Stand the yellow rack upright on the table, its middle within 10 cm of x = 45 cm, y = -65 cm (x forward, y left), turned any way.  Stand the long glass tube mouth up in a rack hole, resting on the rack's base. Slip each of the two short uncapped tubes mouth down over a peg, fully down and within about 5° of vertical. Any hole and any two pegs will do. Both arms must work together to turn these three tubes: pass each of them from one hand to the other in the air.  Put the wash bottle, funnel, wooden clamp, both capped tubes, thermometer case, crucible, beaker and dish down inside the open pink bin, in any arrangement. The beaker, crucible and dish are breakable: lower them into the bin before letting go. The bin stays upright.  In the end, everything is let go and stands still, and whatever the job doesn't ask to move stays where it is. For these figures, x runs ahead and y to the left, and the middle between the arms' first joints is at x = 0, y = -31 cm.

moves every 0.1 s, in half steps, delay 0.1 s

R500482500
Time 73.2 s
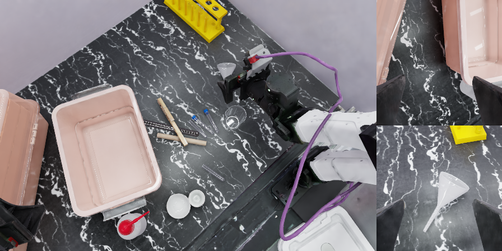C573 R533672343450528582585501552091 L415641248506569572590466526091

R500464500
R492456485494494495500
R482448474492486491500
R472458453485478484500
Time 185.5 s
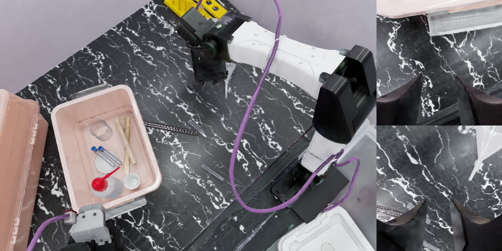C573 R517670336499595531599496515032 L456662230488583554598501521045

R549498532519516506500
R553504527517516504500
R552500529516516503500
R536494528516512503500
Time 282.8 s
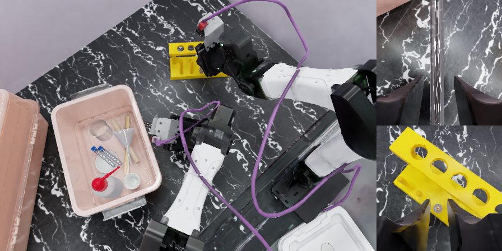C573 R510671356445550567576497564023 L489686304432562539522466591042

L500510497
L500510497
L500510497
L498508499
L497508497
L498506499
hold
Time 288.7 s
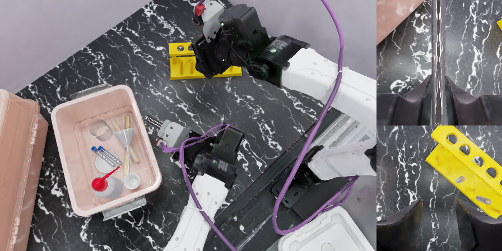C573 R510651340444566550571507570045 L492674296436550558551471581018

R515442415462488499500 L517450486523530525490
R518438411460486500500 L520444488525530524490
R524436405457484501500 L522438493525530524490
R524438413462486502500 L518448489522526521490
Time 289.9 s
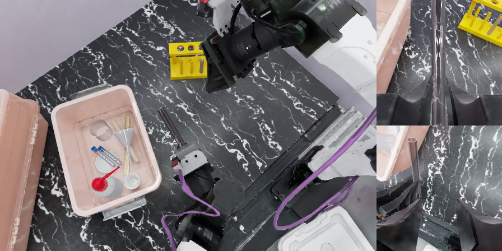C573 R514627312437577503554541573045 L497656286456519588587485546018

R497464414459486499500 L533448492523534519490
R488480424466490500500 L535448493524534521490
R484494436472494499500 L535450493526532519490
R480502446476496500500 L535452493524532518490
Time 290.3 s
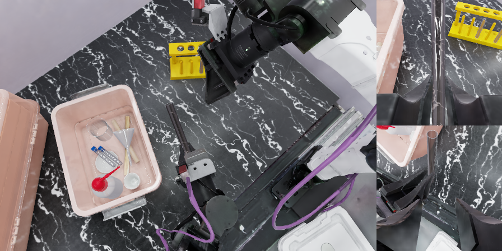C573 R511624302437576488549552570045 L499650285468508594594494533018

R485506459480498499500 L531458495521526513490
R492506472483500499500 L532458493521526513490
R497502479487500500500 L531460492522526511490
R500500482488500498500 L532464490522526514490
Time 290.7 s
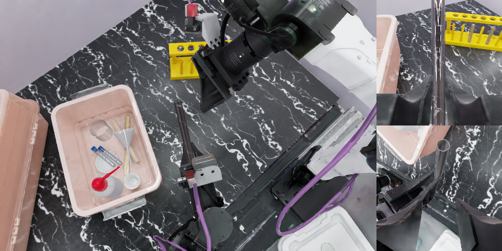C573 R509624300436576485548554569045 L501647285475501597597500525018

R503502481488500498500 L532466490521526513490
R503502481488500498500 L532464490522528514490
R504502483491500498500 L532466490522528514490
R505500485494498498500 L529470491521524510490
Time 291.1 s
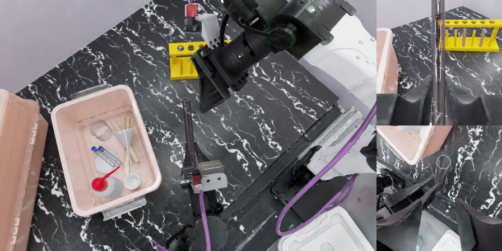C573 R509624299436575483548556567045 L503645284484495599598506517018

R503500490 L525472492519520506490
R505500494 L521476491514514502490
R505500497 L516484493513512500490
L515488492510510498490
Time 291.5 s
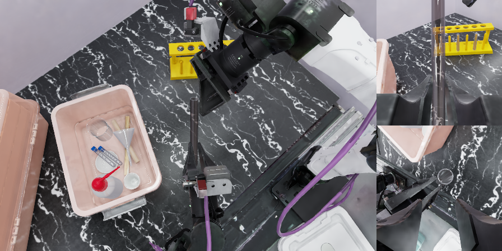C573 R509624297437575481548557566045 L505642284489491599599510511018

L514488493510510498490
L514492493510510498490
L511490493508508497490
L508490497507506498490
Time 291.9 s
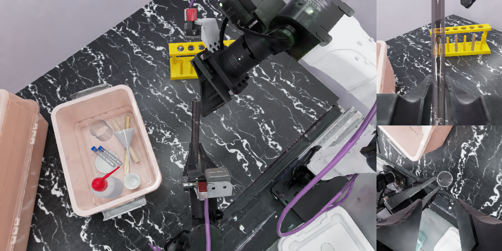C573 R509625297437575481549557566045 L506642283492489599599510509018

L506492500
L503496500
hold
L500504500
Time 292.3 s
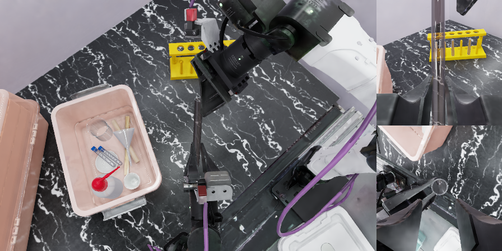C573 R509625297437575481549557566045 L506640283494486599599508507018

L500506500
L500506500
L499506502
L499506502
L500506500
L499506502
L499506502
L500506500
L499506502
L500506500
L500506500
L500506500
L500504500
R489508501 L499506502
R482516500 L500504500
R476520500
R474526499
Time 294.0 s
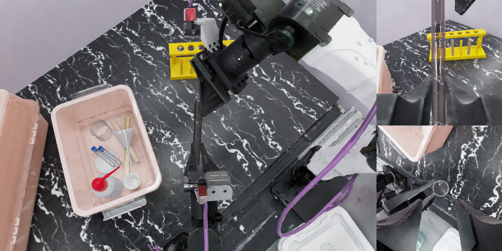C573 R509625297437575481547557567045 L507640283494486599599509507018

R477528499
R477528502497504497500
R480526502497506497500
R480526502497506497500
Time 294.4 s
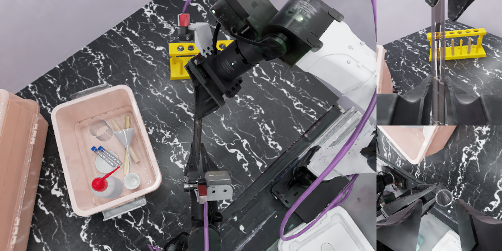C573 R506627296436575481546557568045 L507641283494486599599509507018

R480528502498504496500
R483524501
R487520502
R489520504498504496500
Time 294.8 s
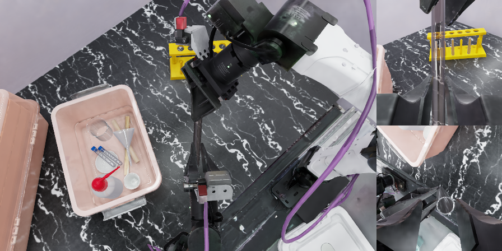C573 R505628296436574481546557568045 L507641283494486599599509507018

R492520503497504495500
R492520503497504495500
R493518502497504495500
R493518502495504496500
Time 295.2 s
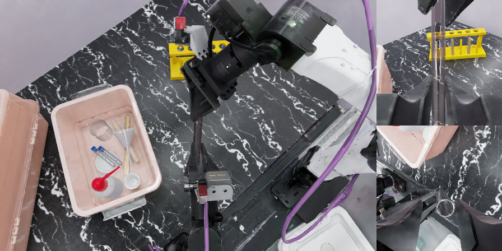C573 R504629296436575481547557567045 L507641283494486599599509507018

R496512502
R497506503
hold
hold
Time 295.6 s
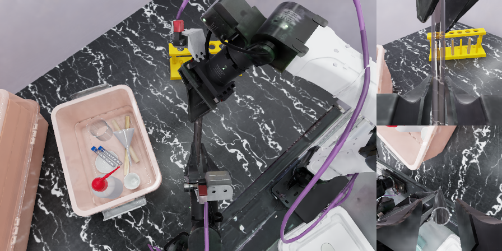C573 R504631296437575481549557566045 L507641283494486599599509507018

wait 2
R502500501
R503502503
R503502503500500500460
R503502503500500500460
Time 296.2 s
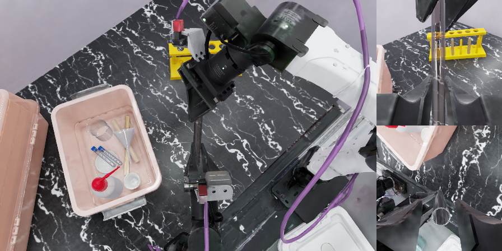C573 R503631296437575481549558566038 L507641283494486599599509507018

R503500500500498500470
R503500500500498500484
R503500500500498500484
R503500500500498500484
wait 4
L500500500501500498528
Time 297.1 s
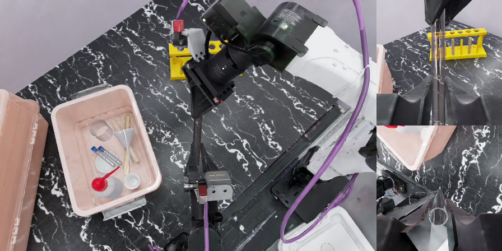C573 R503631296437575481549557566018 L506641283494486599599509507017

L500500500501500498528
L500500500501500498524
hold
hold
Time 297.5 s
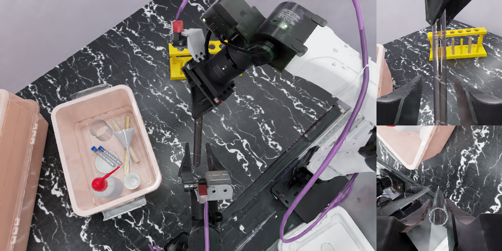C573 R504631296437576481548557567018 L506641283494487599599509507044

hold
hold
R498496499 L501490477
L502486454
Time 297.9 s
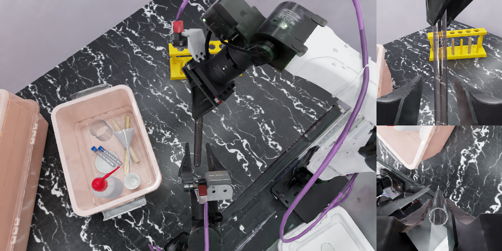C573 R504631296438576481548557567018 L507641283494486599599509508044

L498472451490500499500
L488448458484500497500
L462428483471502494500
L448436500458504493500
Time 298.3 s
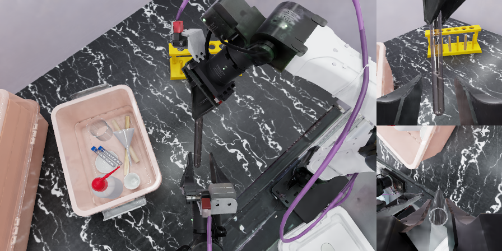C573 R504631296437576480548557567018 L508637276496489599600508505044

L455468509459504496500
R506500521507506501490 L442500503449506498500
R513500540514510499490 L440532491439508501500
R513500540514510499490 L447536489446508501500
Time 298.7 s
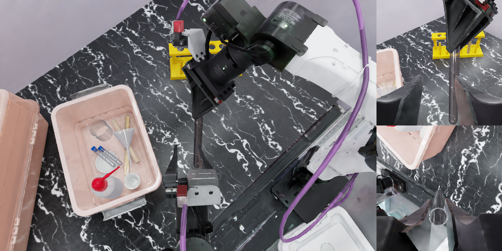C573 R504631297437576481549557566018 L499625278495502600600505505044

R517502560523512498490 L440516472453510497500
R522502576529514496490 L440514459456514494500
R523500580534514497490 L439512458458514493500
R523494593538514496490 L440500457460512492500
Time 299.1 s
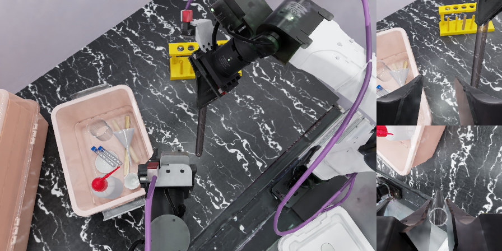C573 R507632304438578489555553564018 L489628276497524597600506502044

R519488601541512495490 L452498454462514492500
R518484608542512494490 L454498453461514493500
R515482615543514492490 L458496454464512493500
R515484615542514488490 L467492456468510494500
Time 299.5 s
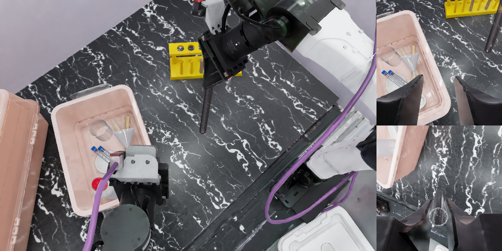C573 R511631316440580504562544565018 L479627273500539592600503498044

R512480615542514488490 L474492459473510495500
R512478618542514488490 L486498467479508497500
R515480618542516488490 L491502474484506500500
R516480619542516488490 L497504482490506499500
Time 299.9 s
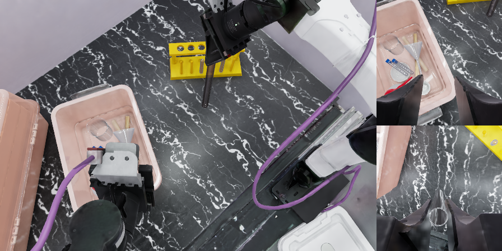C573 R513630331445581519569532565018 L475626269503548588600500496044

R515478621543518487490 L498502487493504499500
R514472622544518488490 L497496492
R511470623544518488490 L492494494
R513468617543518490490 L494492495
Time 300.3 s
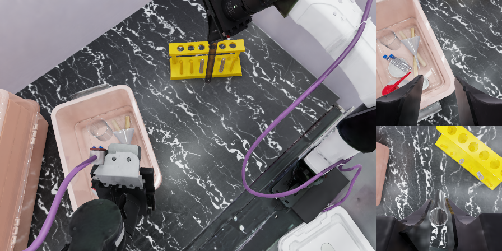C573 R514629345451581533575519563018 L476627267505551586600500494044

R513468608541516493490 L494492498
R512468594538514493490 L498496499
R509468582534512495490
R507466572531510495490
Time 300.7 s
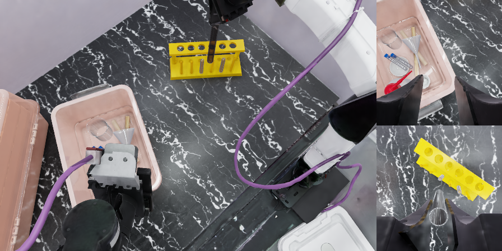C573 R516628358457578546580509559018 L475626267505552585600500494044

R504470556527508496490
R504480548524506497490
R505488541521506497490
R503494539521504497490
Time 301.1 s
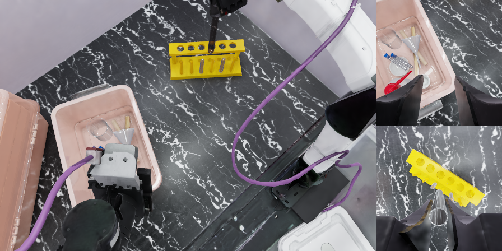C573 R516627362459576551581506558018 L475626267506552585600500494044

R506502536520506496490
R507510535517506496490
R508510533517506496490
R508500531517504496490
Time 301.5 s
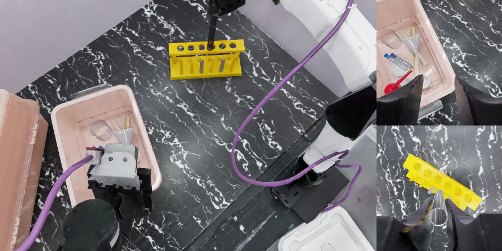C573 R516629364459575553582504557018 L475626267506552585600500494044

R508492528518504497490
R508486525515504497490
R507486522515504497490
R509486521515504497490
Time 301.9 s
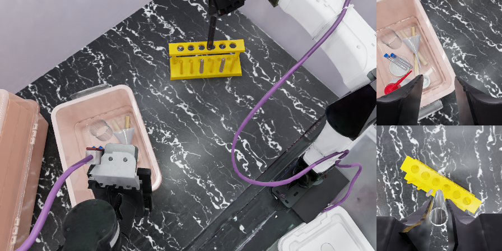C573 R516630365459574554582504557018 L475626267506552585600500494044

R509486521515504497490
R508486515513504498490
R508484509510502498490
R505484504507502501490
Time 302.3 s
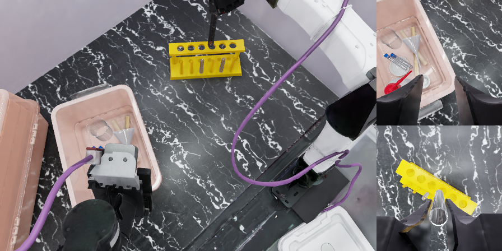C573 R516630367461573557583500556018 L475626267506552585600500494044

R503486500
R503488497
R501492496
R501496496
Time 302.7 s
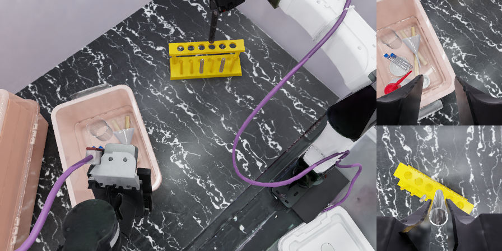C573 R517629368462571559583498556018 L475626267506552585600500494044

hold
R498506499
R498506499
R498506499
R498506499
R498506499
R498504499
R498504499
R498504499
R498504499
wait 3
R501506496
R504508493502500501490
R506510490504500501490
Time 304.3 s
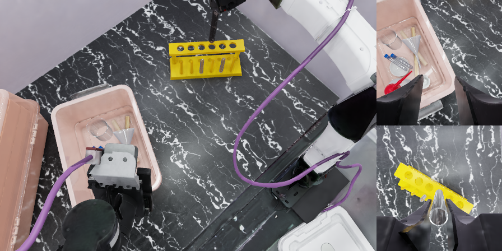C573 R517630367462571559583498556018 L475626267506552585600500494044

R506500490509500505490
R503480497513498506490
R499472502512498508490
R496474505510498506490
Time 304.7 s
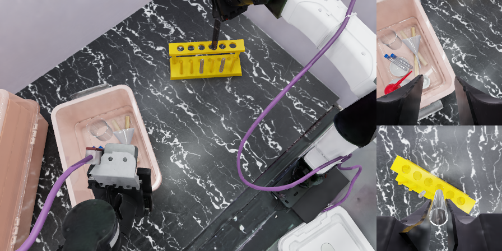C573 R519633365462572559583498556018 L475626267506552585600500494044

R495480506507500504490
R497482503507500504490
R497482503506500502490
R497482503506500502490
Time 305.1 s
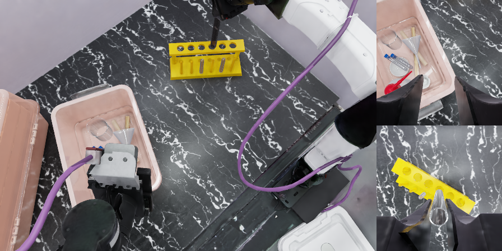C573 R518632366461570560583498556018 L475626267506552585600500494044

R499486502
R499488502
R499490502
R499494502
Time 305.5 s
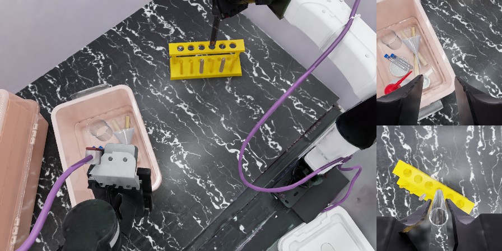C573 R518630366461569561583498556018 L475626267506552585600500494044

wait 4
R499502502
R497506503
R499510504498500499490
R498514506
R499520504495500496490
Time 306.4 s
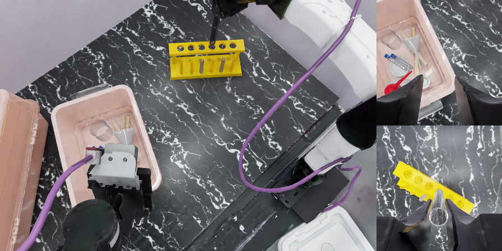C573 R518630366460568561583498556018 L475626267506552585600500494044

R496524505495500496490
R496528507494500495490
R496532507494500495490
R496536507492500494490
R495540509492500494490
R494544510491500492490
R495546512490500494490
R495550509492500494490
R498548506494500495490
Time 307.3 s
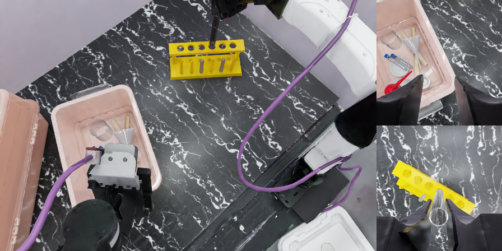C573 R518632366461569560583498556018 L475626267506552585600500494044

R497546503495500496490
R502554501494500495490
R503554497494500495490
R503548497
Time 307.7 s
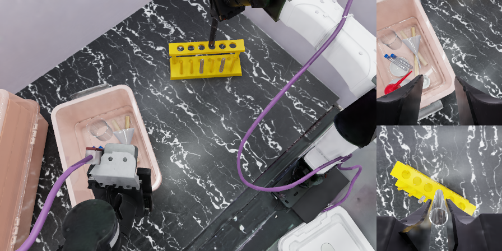C573 R518635367461570560583498556018 L475626267506552585600500494044

R503544497498500496490
R504538495
R504534495501500498490
R504528495
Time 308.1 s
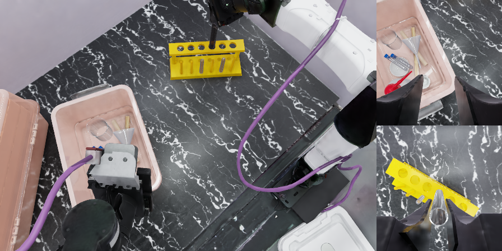C573 R518640367462571560583498555018 L475626267506552585600500494044

R504524495
R503522497
R503526497
R503530497
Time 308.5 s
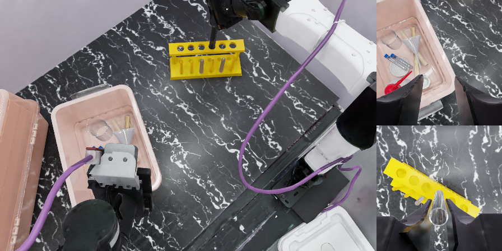C573 R518642367461570560583498555018 L475626267506552585600500494044

R502530494
R502532494
R502532494
R502530494
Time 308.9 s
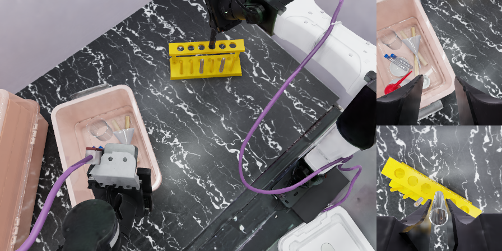C573 R518645367461570561583498555018 L475626267506552585600500494044

R502530494
R502530494
R502530494
R502530494
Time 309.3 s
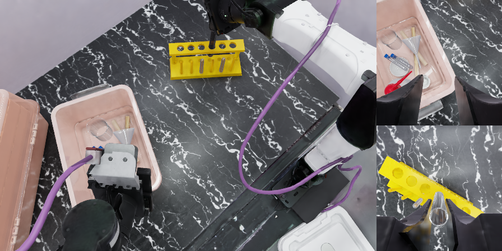C573 R518647367461570561583498555018 L475626267506552585600500494044

R502530494
R504532493
R504528493
R504522493
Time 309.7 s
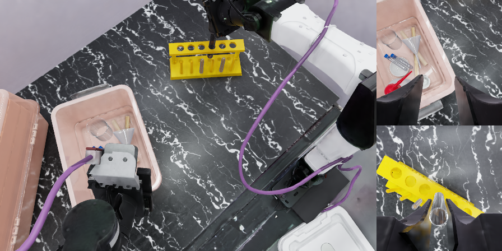C573 R518650367461569561583498555018 L475626267506552585600500494044

R502516494
R504516493
R504514493
R502510494
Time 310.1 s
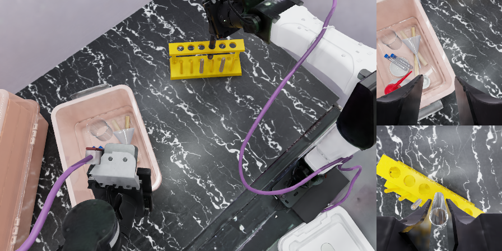C573 R518651367462570561583498555018 L475626267506552585600500494044

R500502497
hold
hold
R500500497500500500522
R500500497500500500522
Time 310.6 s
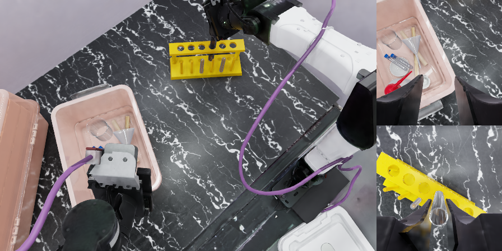C573 R518652367462570560583497555018 L475626267506552585600500494044

R501500498500500500520
hold
hold
R500504500
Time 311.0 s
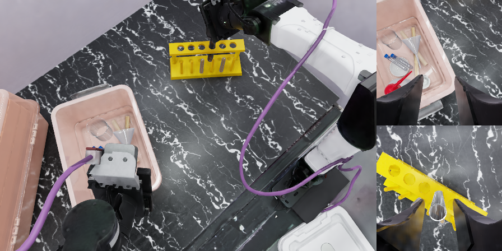C573 R518651366462570561583497555039 L475626267506552585600500494044

R500504500
R504490493
R508476488
R513450472
R519428459496498499500
R511410435488492492500
R498400416481488489500
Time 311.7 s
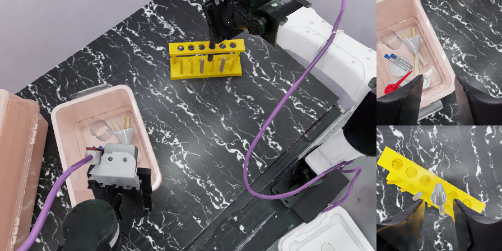C573 R520646363462571560583497556039 L475626267506552585600500494044

R495406401476484485500
R505428386472482481500
R523454393469486478500
R531466405470490480500
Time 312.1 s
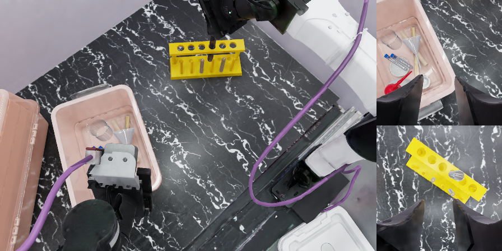C573 R517630352460575553578497562039 L475626267506552585600500494044

R526482433478494486500
R519496456482496490500
R513504472487498494500
R507500482490498497500
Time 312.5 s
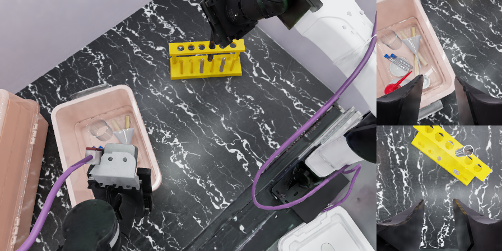C573 R520627343464581546576497565039 L475626267506552585600500494044

R502496488493498499500
R501494490
R498494493
hold
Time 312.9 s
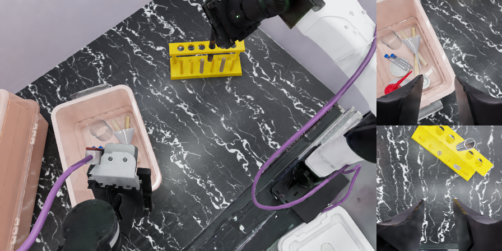C573 R521627342465582544576498565039 L475626267506552585600500494044

hold
R499506502
R497506503
R498506506
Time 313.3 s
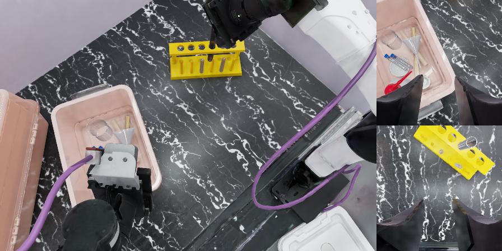C573 R521626341464583543575499566039 L475626267506552585600500494044

R498506506
R499506504
R499504504
hold
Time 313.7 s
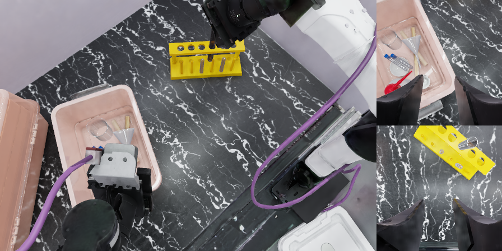C573 R521626341464583543575499566039 L475626267506552585600500494044

hold
hold
hold
hold
